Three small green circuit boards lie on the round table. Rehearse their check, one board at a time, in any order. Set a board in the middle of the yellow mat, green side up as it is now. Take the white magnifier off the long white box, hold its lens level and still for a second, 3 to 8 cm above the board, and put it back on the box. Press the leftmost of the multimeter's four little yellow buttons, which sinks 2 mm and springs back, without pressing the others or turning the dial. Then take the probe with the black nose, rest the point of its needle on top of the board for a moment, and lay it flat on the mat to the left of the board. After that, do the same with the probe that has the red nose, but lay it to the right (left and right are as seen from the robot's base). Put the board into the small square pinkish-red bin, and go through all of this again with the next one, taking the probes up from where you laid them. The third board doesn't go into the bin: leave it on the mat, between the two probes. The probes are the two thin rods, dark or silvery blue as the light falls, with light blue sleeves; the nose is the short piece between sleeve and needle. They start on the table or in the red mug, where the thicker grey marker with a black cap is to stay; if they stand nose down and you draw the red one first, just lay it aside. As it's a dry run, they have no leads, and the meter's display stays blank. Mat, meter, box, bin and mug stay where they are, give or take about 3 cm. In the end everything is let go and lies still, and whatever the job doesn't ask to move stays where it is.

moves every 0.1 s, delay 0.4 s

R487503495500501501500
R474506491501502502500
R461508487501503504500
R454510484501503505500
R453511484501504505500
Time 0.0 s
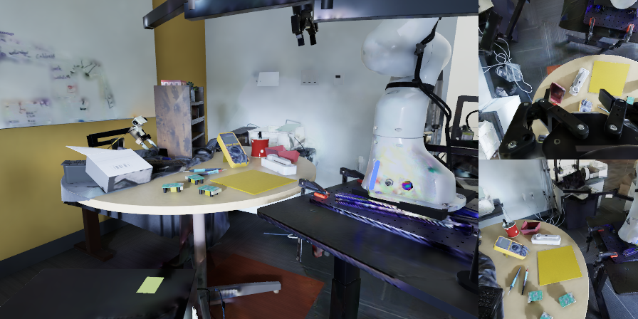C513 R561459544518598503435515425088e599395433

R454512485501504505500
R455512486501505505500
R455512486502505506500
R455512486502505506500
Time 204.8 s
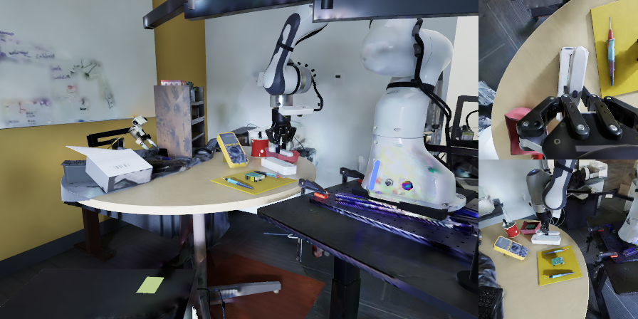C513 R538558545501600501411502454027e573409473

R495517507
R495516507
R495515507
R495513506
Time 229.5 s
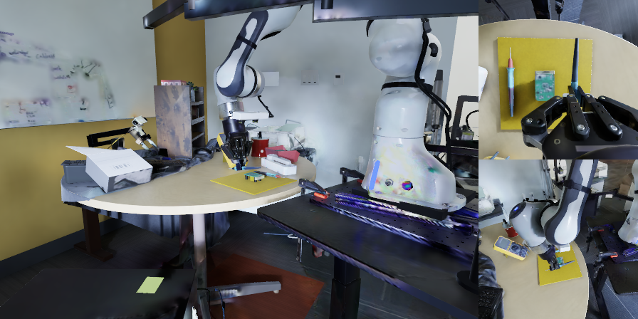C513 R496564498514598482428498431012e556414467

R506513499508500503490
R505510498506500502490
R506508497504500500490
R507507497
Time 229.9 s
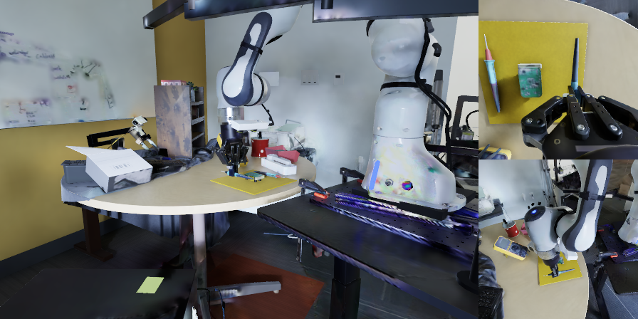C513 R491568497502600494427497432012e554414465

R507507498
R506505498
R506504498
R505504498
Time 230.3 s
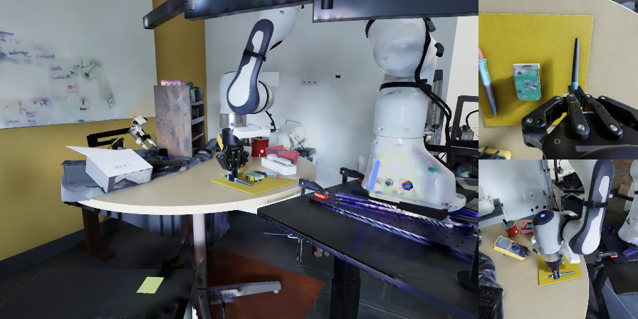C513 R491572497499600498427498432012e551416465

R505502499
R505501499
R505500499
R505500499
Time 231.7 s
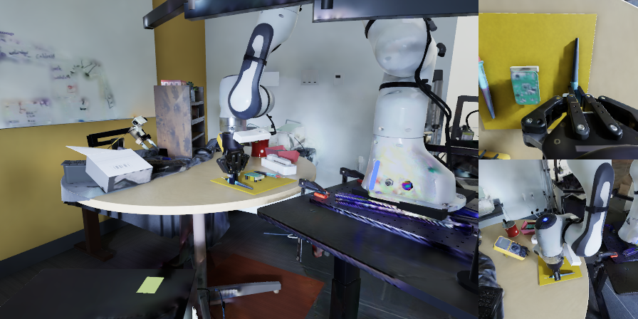C513 R491575497500600500427500432012e549417465

R499484499500500500506
R499470499
R504459503498500498500
R510451506496500496500
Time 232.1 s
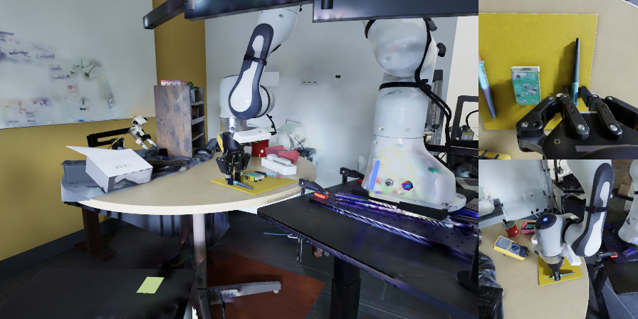C513 R492575497500600500427500432034e550417465

R521455513492500494500
R528462520490499493500
R532473525488499492500
R533482526487499492500
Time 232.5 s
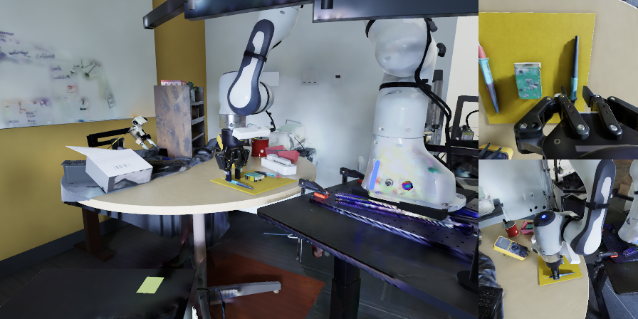C513 R491571498501600500427501432037e552415464

R531489525487499492500
R530493525487498493500
R528497525486498493500
R527501525486499493500
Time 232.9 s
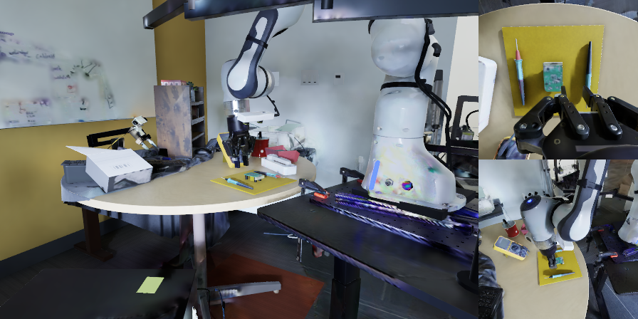C513 R500561506509599494426503433037e559410464

R516501517489499496500
R513504514489499497500
R511505511489499497500
R512505510490499497500
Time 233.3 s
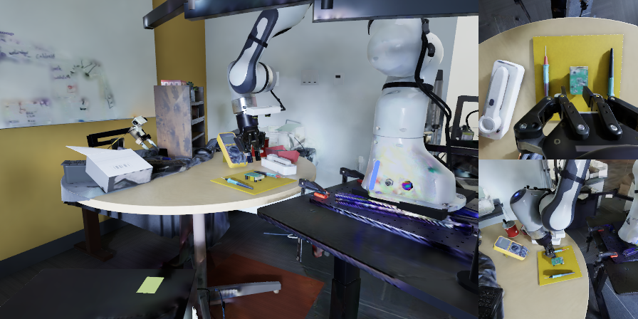C513 R511560515518597485426504433037e561411468

R507503508491499498500
R505505504492498499500
R502506500493498500500
R501506498493498500500
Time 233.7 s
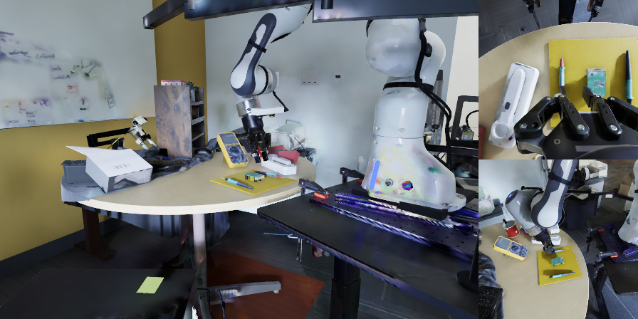C513 R518562520524595479425504434037e561414473

R501506497494498500500
R501505498494498500500
R501504498494498501500
R501504498494498501500
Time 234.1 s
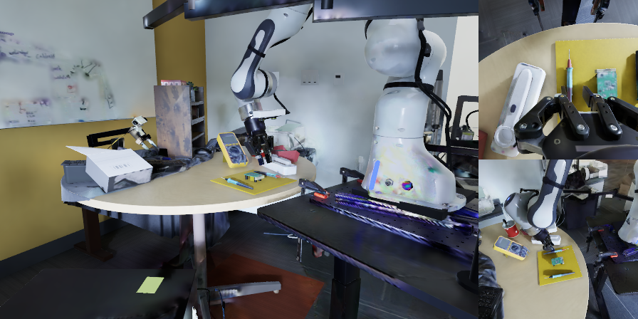C513 R521565523526593475425504434037e559417476

R500502498494499501500
R499500498495499501500
R497497498495499501500
R497495498496498501500
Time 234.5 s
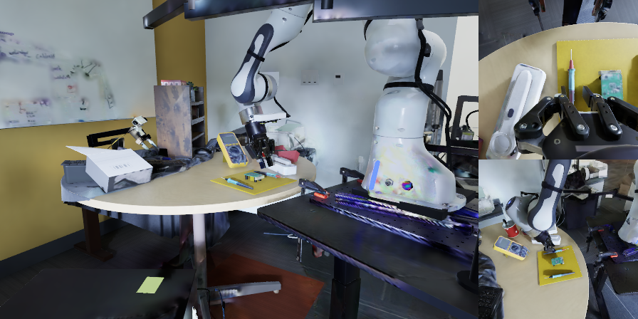C513 R523568522528592474425503434037e558419478

R496495498496498502500
R497495498496498502500
R497495497496499502500
R496496497497500501500
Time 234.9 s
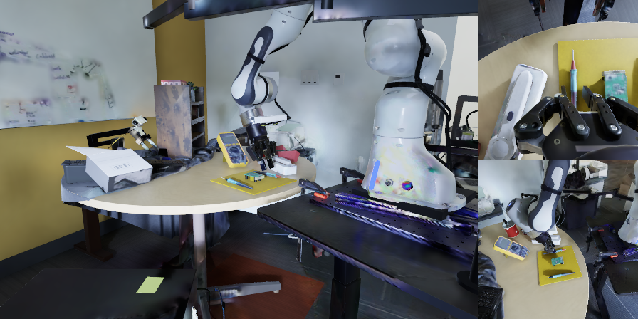C513 R523569523528592473425503434037e558420479

R496498497
R497499497
R498500498
hold
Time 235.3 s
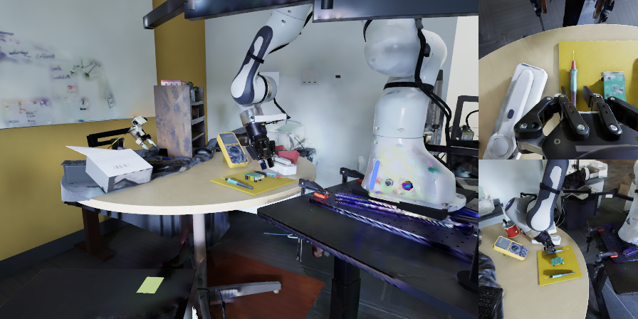C513 R523568523528591471426502432037e558420479

hold
hold
hold
hold
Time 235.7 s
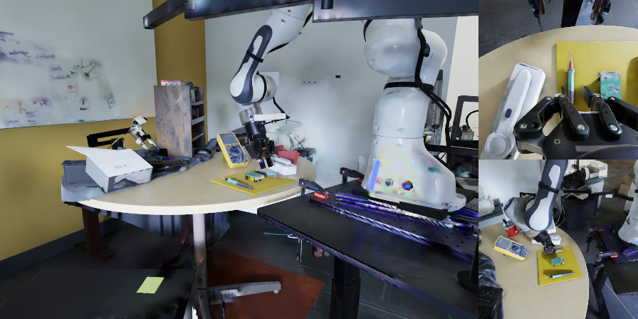C513 R522568522528591470426500433037e558421479

hold
R505508495
R509515491
R510518489
R509518491
R506514494
R504510497
R502506499502501502500
R501504501502501502500
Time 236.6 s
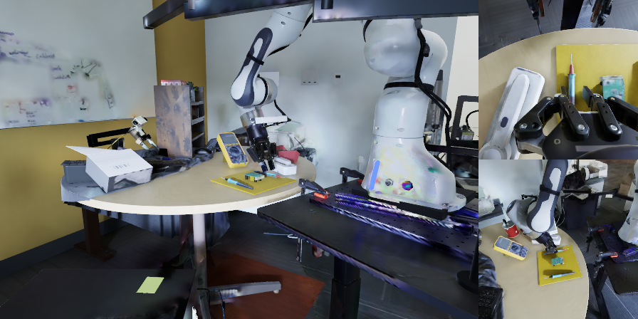C513 R524571520529590468426500433037e558421480

R501502501502501502500
R501502501
R500502501
R500502500
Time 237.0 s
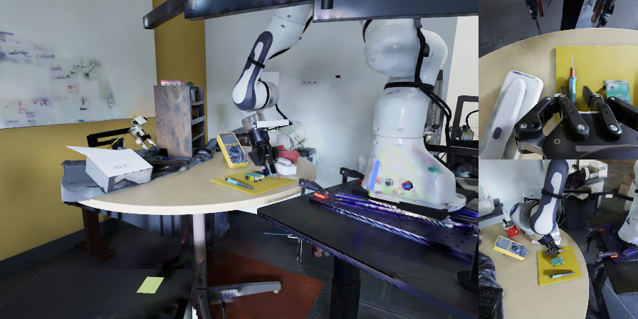C513 R526573518529590468426500433037e557422481

hold
hold
R501499499501500500464
R500497500501500500464
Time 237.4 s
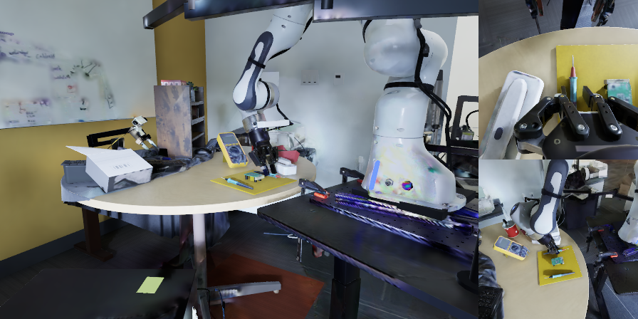C513 R526574519528591468425500433037e558422481

R500497500501500500467
R501497500500500500477
R501498500500500500487
R501498500500500500489
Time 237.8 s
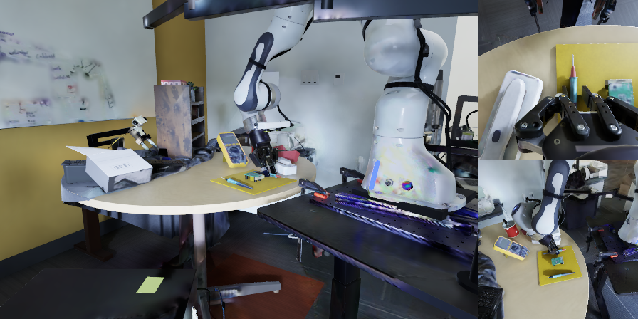C513 R526574519527591469425499433029e558422481

R497487504502500501489
R493476508504501502489
R486468509509503507490
R480464507514504510490
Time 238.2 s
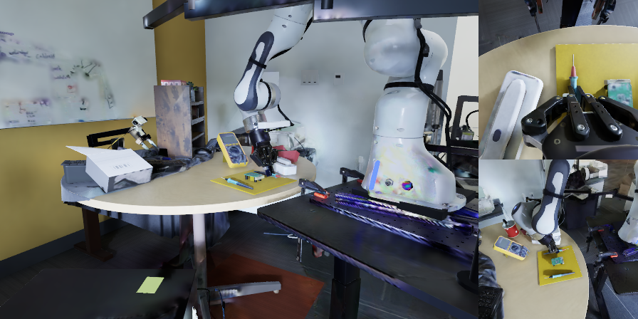C513 R526574518527591469425499433012e558422480

R475466502517506512490
R472468496519507513490
R467474492519508513490
R467479491518507513490
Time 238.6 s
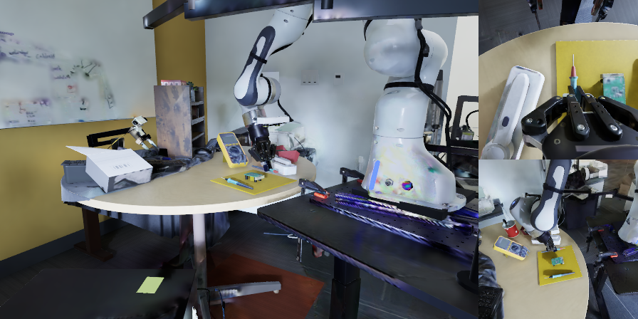C513 R523569522522594474425500434012e560418478

R475486491513506509490
R479491493511505508490
R481494497510505507490
R481496500510505506490
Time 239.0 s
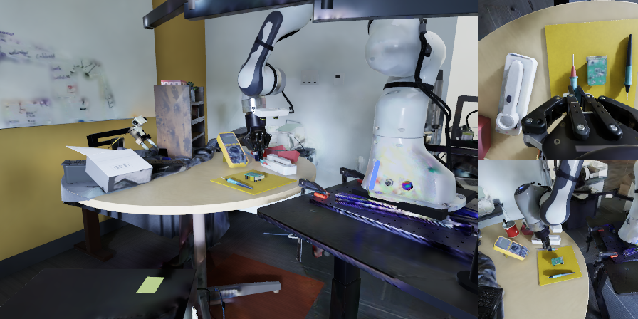C513 R513560523507599492422501438012e564411469

R484497500509504505490
R489498500507503503490
R492502500505502502490
R494504502505502501490
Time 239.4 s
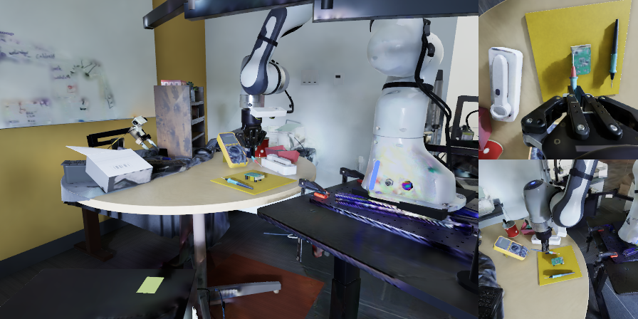C513 R506557521497600503419499442012e565408464

R494507502505502501490
R493509502505502501490
R492512501504502502490
R493512502503501501490
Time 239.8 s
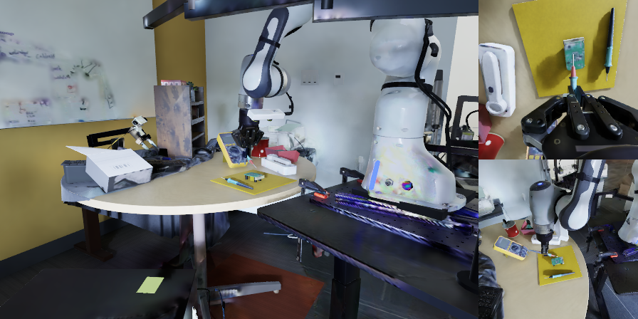C513 R502557520492599510417499444012e564407463

R495511503
R496509504
R496507504
R496506504
